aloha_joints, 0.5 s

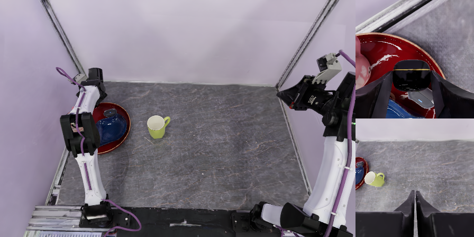R joints -21 77 105 -55 -39 3, 331 -309 431, 87 36 -35, 25 -91 -33, 0. L joints 9 134 116 -43 -31 -43, 529 455 86, 34 57 -75, 86 -50 1, 54. Camera -101 24 939, 54 0 -84, 2 -100 1
[0.161, 2.332, 2.024, -0.751, -0.537, -0.746, 0.65, -0.372, 1.343, 1.837, -0.967, -0.682, 0.047, 0.00]

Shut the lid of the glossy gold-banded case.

[0.159, 2.364, 2.030, -0.764, -0.546, -0.754, 0.37, -0.372, 1.343, 1.837, -0.967, -0.682, 0.047, 0.00]
